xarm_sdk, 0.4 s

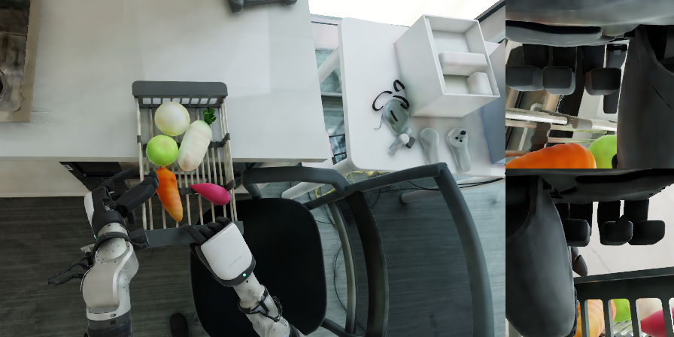R 378 40 83, 74 33 -59, -53 -26 -81, 8, tips -7 -95 192, -10 -122 199, 2 -82 117, 27 -85 124, 49 -87 125. L 518 100 88, 71 -64 -29, -38 -70 61, 45, tips -32 -72 206, -31 -130 210, -24 -74 121, -47 -79 116, -69 -87 113. Camera 343 112 845, 15 -31 -94, -30 -92 26
right.set_servo_cartesian([378.1, 40.3, 83.3, -125.9, -0.8, -65.1])
right.set_gripper_position(62)
right.move_thumb(-7.2, -95.3, 191.6)
right.move_index(-10.5, -121.9, 199.4)
right.move_middle(2.0, -81.6, 117.1)
right.move_ring(27.1, -85.4, 123.5)
right.move_little(48.6, -87.0, 125.2)
left.set_servo_cartesian([517.8, 100.2, 88.2, 115.7, -47.7, 28.4])
left.set_gripper_position(366)
left.move_thumb(-31.6, -72.5, 205.6)
left.move_index(-31.2, -130.3, 210.5)
left.move_middle(-24.1, -74.0, 121.2)
left.move_ring(-47.3, -79.1, 115.8)
left.move_little(-69.0, -87.0, 112.5)

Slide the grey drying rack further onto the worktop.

right.set_servo_cartesian([402.2, 34.3, 88.5, -126.4, -0.6, -65.5])
right.set_gripper_position(0)
right.move_thumb(-7.1, -95.2, 191.7)
left.set_servo_cartesian([485.6, 174.1, 119.2, 118.2, -47.4, 27.2])
left.set_gripper_position(441)
left.move_thumb(-31.5, -72.8, 205.5)
left.move_index(-31.2, -130.0, 210.4)
